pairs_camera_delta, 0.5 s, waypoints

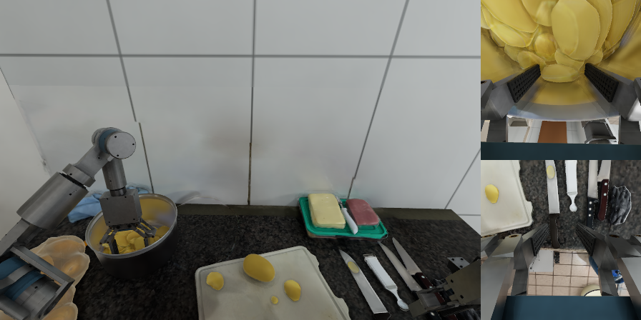R 387 308 469, 0 71 71, 100 -1 2, 52. L -306 288 660, 4 95 32, 99 -9 14, 78. Base. Camera 641, 0 -87 -50

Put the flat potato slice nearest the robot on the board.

R: position x=+0 y=+0 z=+0 grip=+2 | L: position x=+0 y=+3 z=+2 rotation rx=+0.1 ry=-0.2 rz=+0.0 grip=+2 | base forward=+0 left=+0 turn_left=+0.0
